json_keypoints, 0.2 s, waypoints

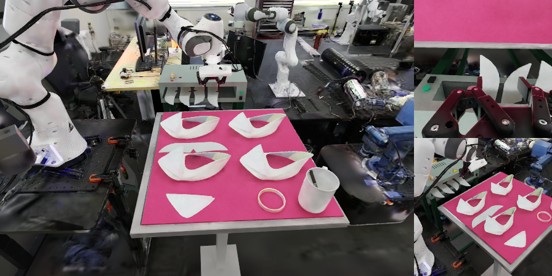R 587 337 122, 1 25 -97, -100 -2 -2, 60. Camera 531 -680 632, 2 78 -63, 100 -4 0
{"arm": {"points": [585.7, 307.2, 238.3, 626.8, 337.8, 122.7, 547.2, 336.3, 121.4]}}

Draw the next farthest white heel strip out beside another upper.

{"arm": {"points": [599.5, 321.3, 199.4, 641.6, 353.9, 84.7, 562.0, 349.1, 81.8]}}
